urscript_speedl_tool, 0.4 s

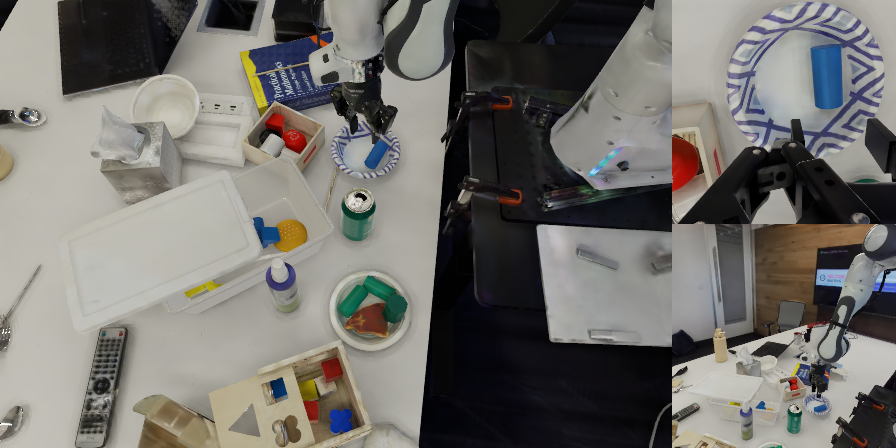R 62 790 609, 10 99 -8, 82 -13 -56, 49. Camera 894, 0 89 45, 100 0 0

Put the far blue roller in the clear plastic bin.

speedl(in_tool([0.029, 0.006, 0.038, -0.11, 0.03, -0.14]), a=5)
rq_move(110)
